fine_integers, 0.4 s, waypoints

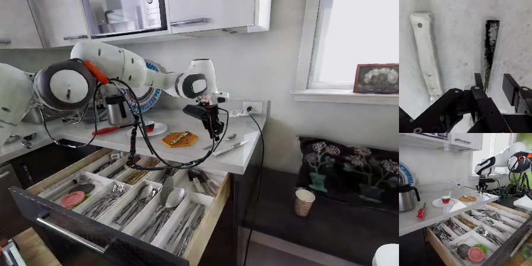R 785 -158 42, 14 -6 -99, 35 94 0, 32. Camera 86 -599 412, 74 56 -39, 58 -81 -6
78510,-15822,4230,5253,29440,-454,3194

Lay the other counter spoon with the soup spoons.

80602,-16809,1444,5680,29535,-381,3248
